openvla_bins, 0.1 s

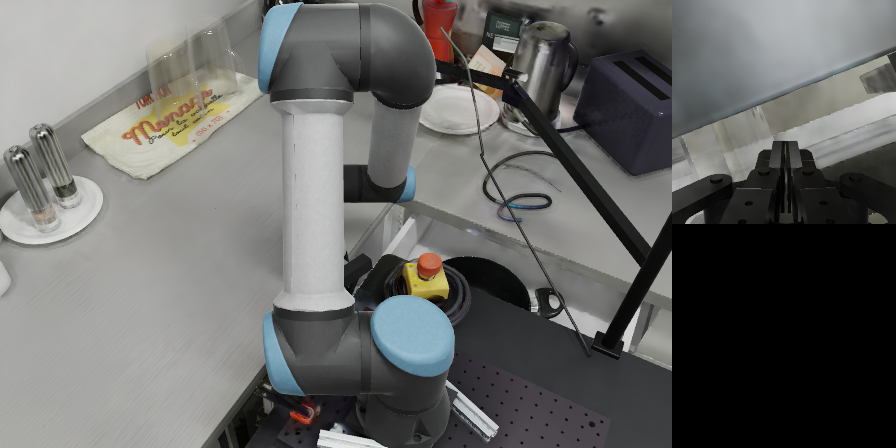R 7 174 1261, 15 77 62, -78 48 -40, 1. Camera 981, 0 -71 -71

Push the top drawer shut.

128 128 128 128 128 128 1
